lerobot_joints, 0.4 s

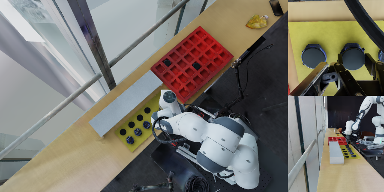R joints 44 27 -32 -138 39 158 -22, 477 50 39, 0 0 -100, 0 100 0, 43. Camera 341 362 1466, 20 -19 -96, -67 -74 1
{"j1.pos": 44.1, "j2.pos": 26.5, "j3.pos": -32.2, "j4.pos": -138.0, "j5.pos": 38.6, "j6.pos": 158.2, "j7.pos": -21.9, "grip.pos": 49}

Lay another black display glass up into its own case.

{"j1.pos": 43.7, "j2.pos": 27.3, "j3.pos": -31.5, "j4.pos": -137.7, "j5.pos": 39.6, "j6.pos": 158.7, "j7.pos": -22.7, "grip.pos": 3}
